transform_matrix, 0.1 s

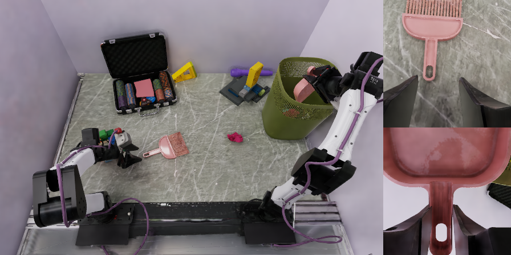R 384 -424 370, 73 7 -68, -51 72 -47, 26. L 228 202 78, 33 -87 -37, -92 -38 6, 52. Camera -180 9 947, 52 -3 -85, -2 -100 3
right matrix: -0.457 -0.506 0.731 0.384 -0.685 0.725 0.072 -0.424 -0.567 -0.468 -0.678 0.370; gripper: 0.026
left matrix: 0.196 -0.922 0.334 0.228 -0.319 -0.382 -0.867 0.202 0.927 0.063 -0.369 0.078; gripper: 0.052

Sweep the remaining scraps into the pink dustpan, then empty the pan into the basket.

right matrix: -0.464 -0.486 0.741 0.391 -0.654 0.752 0.083 -0.427 -0.597 -0.446 -0.667 0.367; gripper: 0.000
left matrix: 0.139 -0.930 0.342 0.235 -0.319 -0.369 -0.873 0.202 0.937 0.012 -0.348 0.093; gripper: 0.053
